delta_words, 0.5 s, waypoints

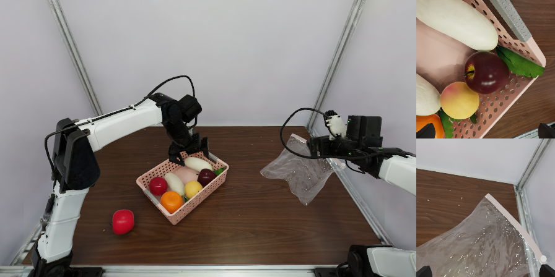R 402 444 534, 2 49 87, 99 -15 6, 95. L -46 501 502, 35 94 4, 94 -35 1, 94. Camera 651, 0 63 78, 100 0 0

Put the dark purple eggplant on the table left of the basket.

R right 0 L right 35 down 96 away 5 tipaway 1 open 1
